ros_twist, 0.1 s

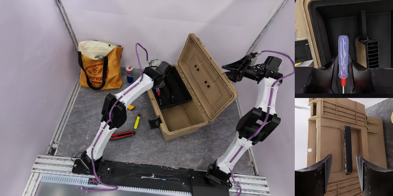R 482 -336 330, 58 79 -20, 9 -31 -95, 55. L 478 7 159, 65 5 -76, 24 -96 15, 21. Camera -144 30 953, 55 3 -84, 9 -100 3

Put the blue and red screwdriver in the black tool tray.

right_twist: {linear: {x: 0.000, y: 0.000, z: 0.000}, angular: {x: 0.00, y: 0.00, z: 0.00}}
right_gripper: {position: 0.054}
left_twist: {linear: {x: 0.002, y: -0.001, z: -0.015}, angular: {x: 0.00, y: 0.00, z: 0.00}}
left_gripper: {position: 0.000}
